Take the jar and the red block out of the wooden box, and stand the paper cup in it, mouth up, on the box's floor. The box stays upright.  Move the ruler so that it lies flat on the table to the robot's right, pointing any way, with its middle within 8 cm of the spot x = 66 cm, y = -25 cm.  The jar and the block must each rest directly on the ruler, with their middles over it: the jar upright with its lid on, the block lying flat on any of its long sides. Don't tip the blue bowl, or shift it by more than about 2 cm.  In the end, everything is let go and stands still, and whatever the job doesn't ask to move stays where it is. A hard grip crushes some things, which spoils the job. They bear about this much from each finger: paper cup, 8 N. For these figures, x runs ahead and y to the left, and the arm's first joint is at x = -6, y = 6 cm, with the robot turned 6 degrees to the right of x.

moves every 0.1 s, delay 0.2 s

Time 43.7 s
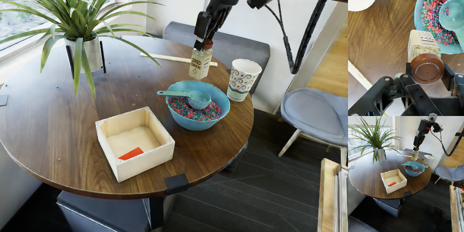C542 R527564394484598511445501417045e639485323

R497502539500502502490
R492501542500503502490
R488500544500503502490
R487500549500503502490
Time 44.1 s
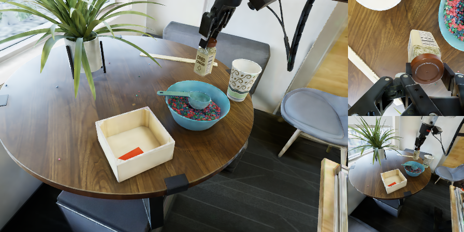C542 R532567405485598513441501420045e637486326

R486498543500502502490
R485499546500502502490
R483500548500502502490
R482500552500502502490
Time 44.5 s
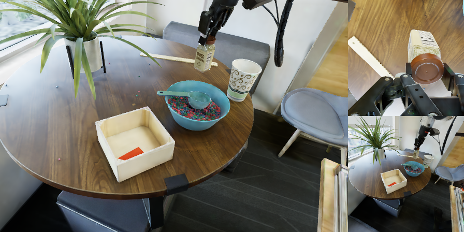C542 R533570416485598513437501423045e633488330

R482499544
R483501545500501501490
R483502545500501501490
R483503548500502501490
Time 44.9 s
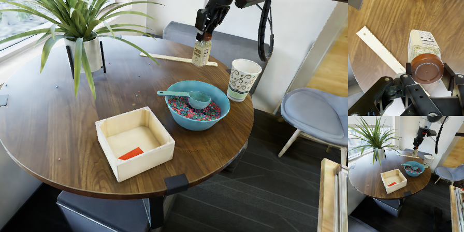C542 R532573429485598514434500425045e627492336

R484501541
R485503538499502500490
R484504533499502500490
R484504529499502500490
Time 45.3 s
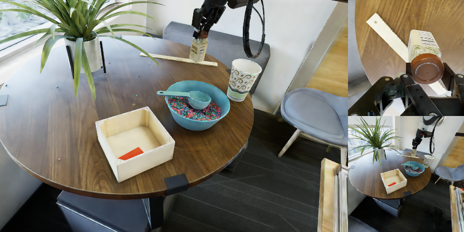C542 R531576441485598515430500428045e621497342

R485503526499502500490
R486502521
R486499517499501500490
R486499511
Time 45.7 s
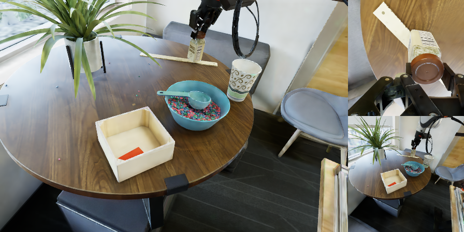C542 R531580449485598516428500431045e617503347

R487499506499501500490
R487500503
R488500502
R488500502
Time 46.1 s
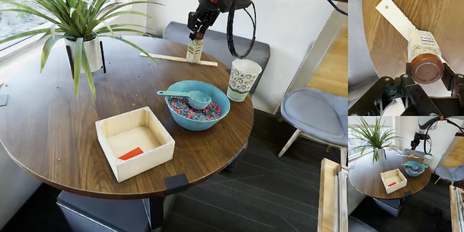C542 R530583452486598516427501432045e615506349

R489500501
R489500501
R489500501
R489500501
R489500501
R489500501
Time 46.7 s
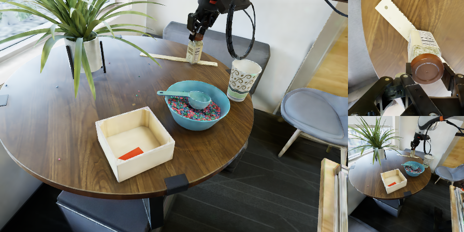C542 R530583452486598516427500432045e615506350

R491500500
R493500499
R496500499
hold
